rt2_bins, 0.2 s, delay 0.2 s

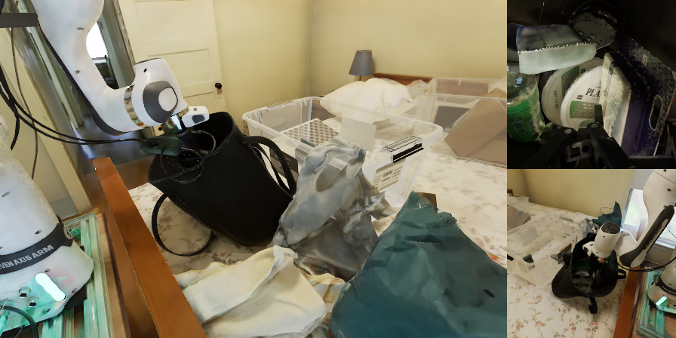R 407 119 146, 23 -5 -97, -42 90 -15, 45. Camera 193 -550 544, 45 75 -49, 84 -53 -5

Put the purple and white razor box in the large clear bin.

0 128 128 128 129 128 128 244
